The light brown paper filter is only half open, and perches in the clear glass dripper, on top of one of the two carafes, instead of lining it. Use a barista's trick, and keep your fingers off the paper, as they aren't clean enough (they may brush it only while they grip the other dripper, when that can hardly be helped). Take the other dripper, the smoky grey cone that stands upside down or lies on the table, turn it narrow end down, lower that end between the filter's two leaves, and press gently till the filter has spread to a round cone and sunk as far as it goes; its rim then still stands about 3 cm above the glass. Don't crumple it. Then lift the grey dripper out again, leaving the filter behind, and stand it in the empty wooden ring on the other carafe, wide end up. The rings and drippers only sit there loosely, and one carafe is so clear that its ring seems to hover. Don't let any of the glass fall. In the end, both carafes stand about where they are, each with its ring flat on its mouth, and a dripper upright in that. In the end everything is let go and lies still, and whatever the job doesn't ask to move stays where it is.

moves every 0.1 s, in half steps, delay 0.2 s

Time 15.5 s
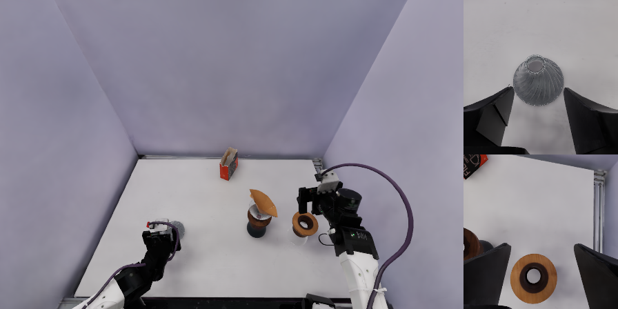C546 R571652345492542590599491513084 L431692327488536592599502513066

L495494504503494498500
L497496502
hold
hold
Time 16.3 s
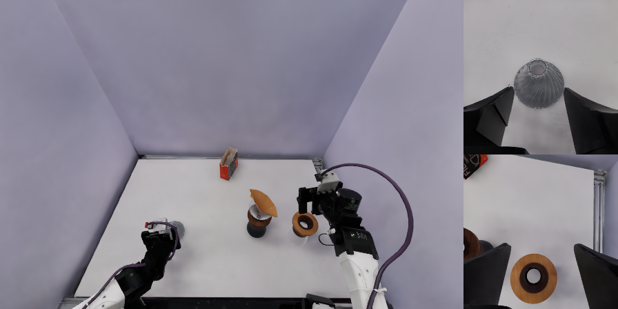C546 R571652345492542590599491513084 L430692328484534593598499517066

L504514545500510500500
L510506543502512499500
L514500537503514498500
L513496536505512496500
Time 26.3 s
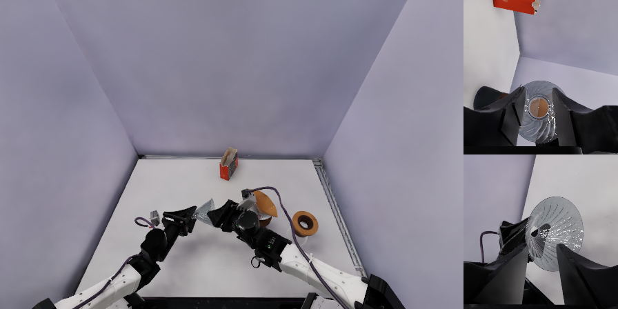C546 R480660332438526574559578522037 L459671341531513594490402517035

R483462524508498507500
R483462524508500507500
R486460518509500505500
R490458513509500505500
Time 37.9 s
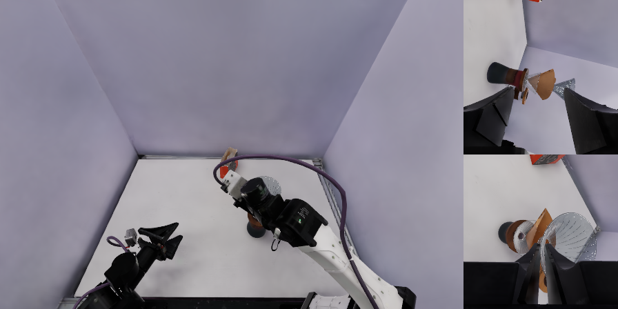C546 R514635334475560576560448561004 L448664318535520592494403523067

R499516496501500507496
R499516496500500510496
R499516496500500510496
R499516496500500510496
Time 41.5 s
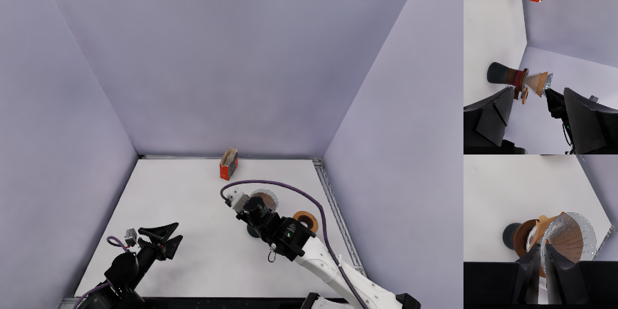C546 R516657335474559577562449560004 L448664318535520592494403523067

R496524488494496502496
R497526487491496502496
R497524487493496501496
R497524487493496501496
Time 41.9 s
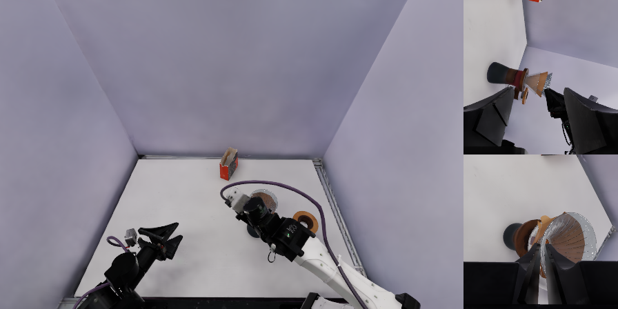C546 R516657335474559576562450560005 L448664318535520592494403523067

R497524487493496501496
R497524487494496502496
R497524487494496502496
R497522487493496501496
R500500500500500500496
R500500500
hold
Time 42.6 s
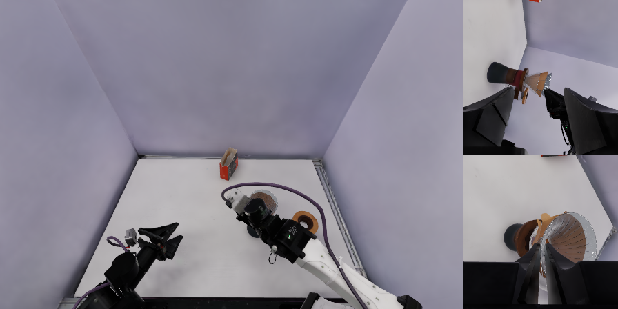C546 R516658334473558577562450560005 L448664318535520592494403523067

hold
R500494500
R500486500
R500464500
R500442500
R498416501
R497398502
R498394501503500500496
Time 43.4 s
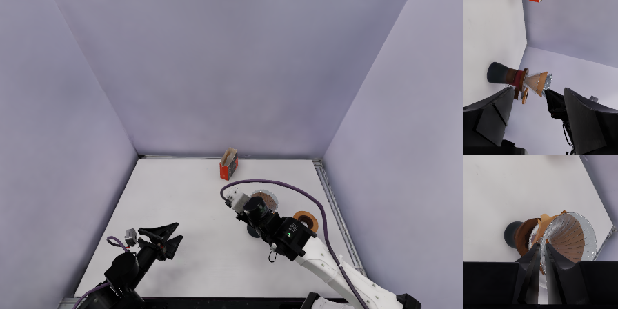C546 R515654334474560575561450561005 L448664318535520592494403523067

R502400499
R510410497501500494496
R519414495501500494496
R548430490505502494496
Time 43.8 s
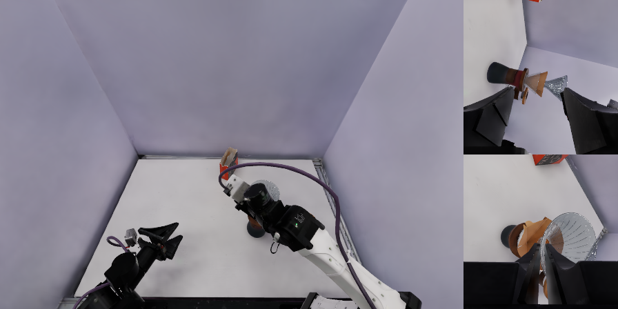C546 R514639335473559576562450561005 L448664318535520592494403523067

R573440489508502494496
R574458491511502494496
R584462488513502497496
R584472488514498499496
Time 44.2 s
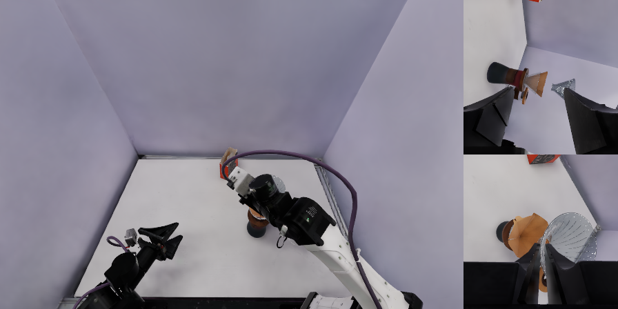C546 R521633335476560576562449560005 L448664318535520592494403523067

R589484491513498500496
R586500496511498501496
R574510498510496503496
R563518499508492504496
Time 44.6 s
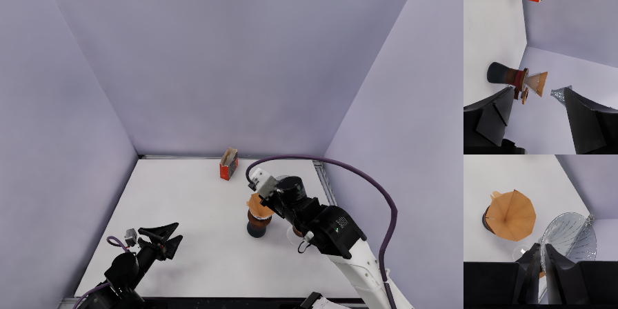C546 R537632332479559578564448556005 L448664318535520592494403523067

R554524498506492505496
R548528496508494507496
R541528494509494505496
R533524494509494505496
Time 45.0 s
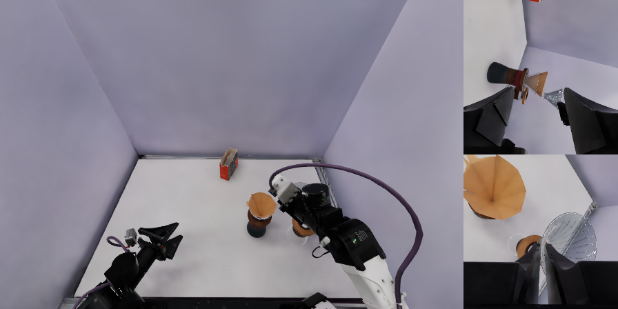C546 R550641330481561577567451556004 L448664318535520592494403523067

R526516498511494504496
R517508502512492503496
R511504504512492503496
R508500507511492501496
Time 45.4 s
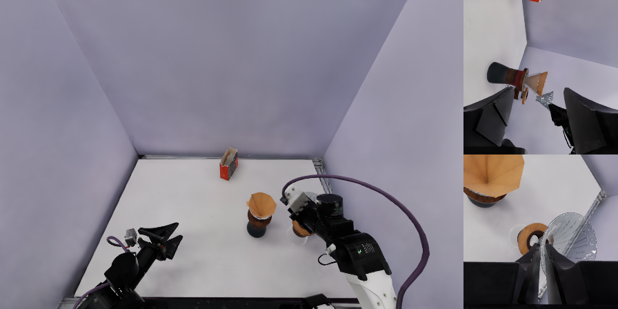C546 R557649326481563576569454556004 L448664318535520592494403523067

R505494509513494500496
R503494510513494500496
R503492510513496500496
R505492509513496500496
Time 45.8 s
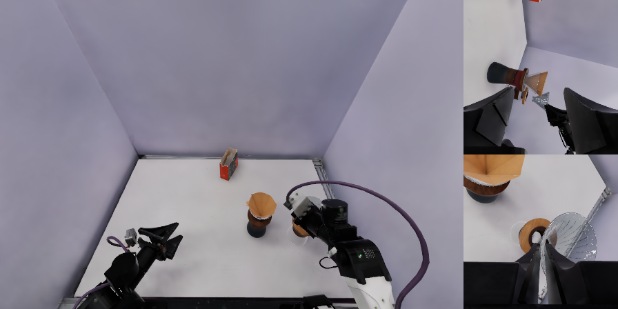C546 R558653325480563575569455557004 L448664318535520592494403523067

R503490510513496500496
R503490510513496500496
R500484513513496500496
R498480514513496500496
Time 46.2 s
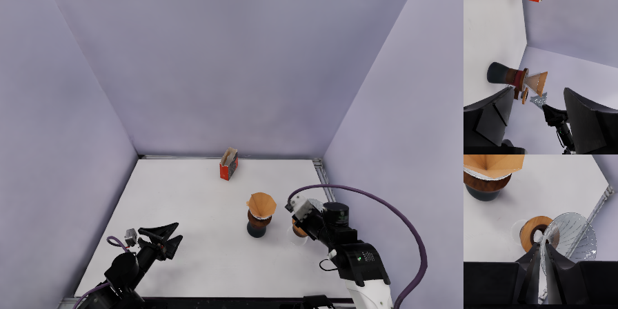C546 R560655324480563575570456556005 L448664318535520592494403523067

R497476515514496499496
R497478515513496497496
R498478514512496499496
R498478514512496499496
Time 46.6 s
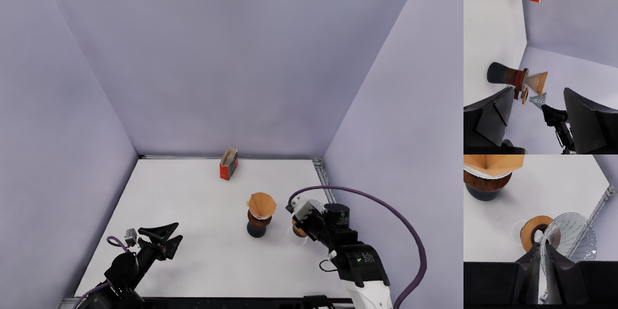C546 R560655324479562575570455556005 L448664318535520592494403523067

R500480513512496499496
R499482508509498498496
R499488506
R500492503
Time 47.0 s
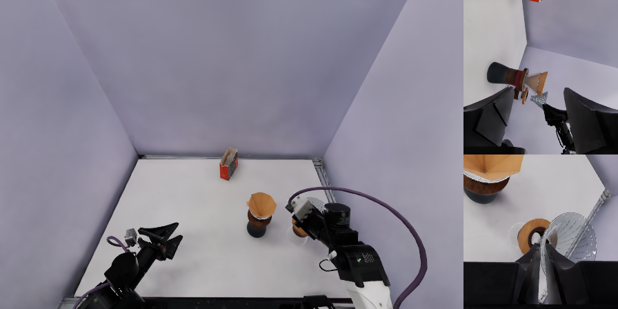C546 R560654326478560577569453555005 L448664318535520592494403523067

R500496500
hold
R500496500
hold
hold
R502496499
R502496499
R502496499
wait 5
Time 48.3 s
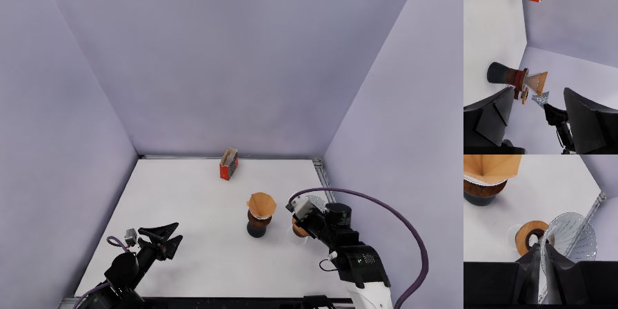C546 R560653326478559578568452555005 L448664318535520592494403523067

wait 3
R499506498
R499510498
R500516500
R500524500
R500528500
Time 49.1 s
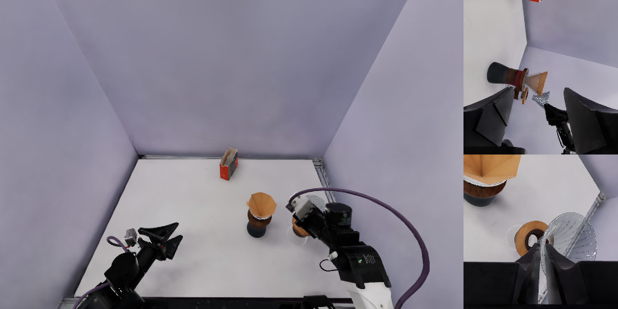C546 R560652326478558578568452555005 L448664318535520592494403523067

R500536503
R501540504493500501496
R499538506
R499538506
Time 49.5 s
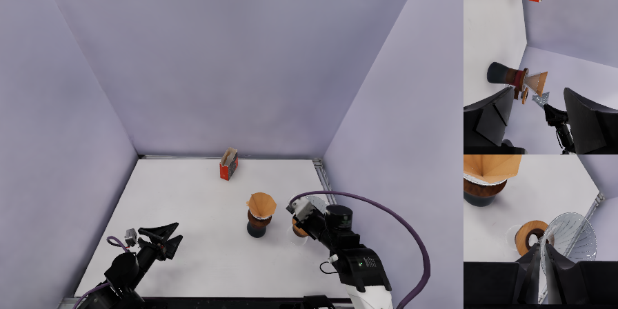C546 R560653325478557579568451554005 L448664318535520592494403523067

R499542506
R501542504
R500538503
R500536503
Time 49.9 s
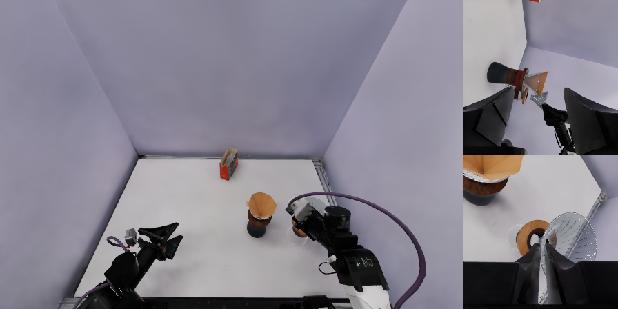C546 R560656326478558578568452555005 L448664318535520592494403523067

R501536504
R501538504
R501538504
R500536503
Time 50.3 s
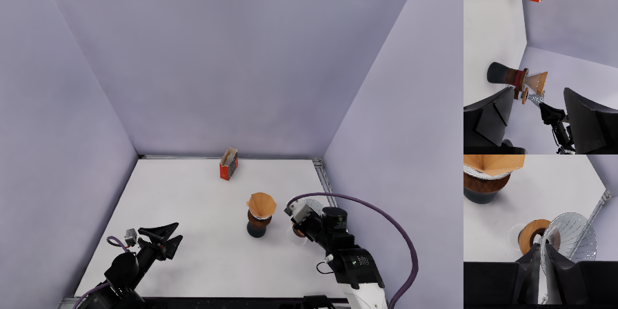C546 R560659326478559578568452555005 L448664318535520592494403523067

R500538503
R500538503
R501538504
R500538503
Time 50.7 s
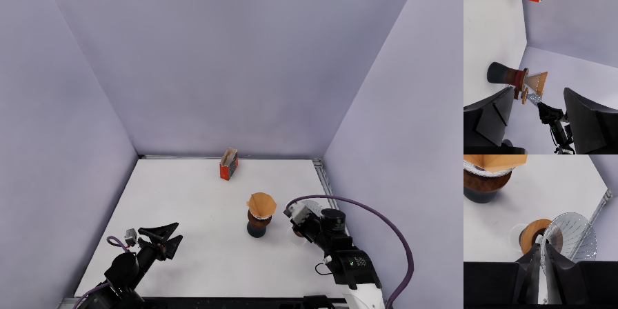C546 R560662326478559578568452555005 L448664318535520592494403523067

R500538503
R500534503
R500536503
R500536503
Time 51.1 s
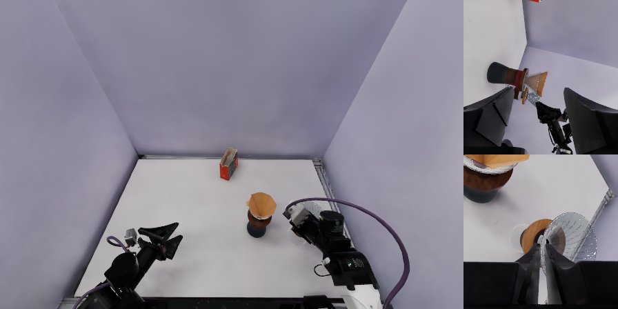C546 R560664326478559578568452555005 L448664318535520592494403523067

R500536503
R500538503
R500532503
R500528503
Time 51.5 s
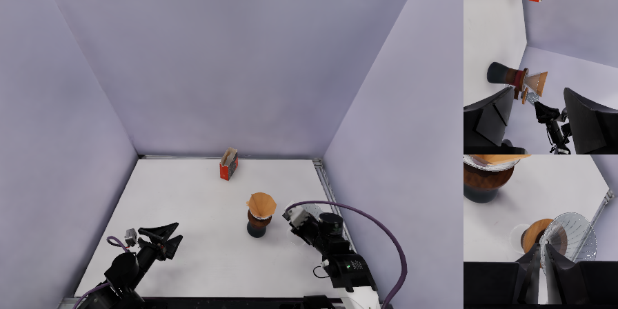C546 R560666326478558578568452555005 L448664318535520592494403523067

R500524500
R500524500
R500524500
R500526500
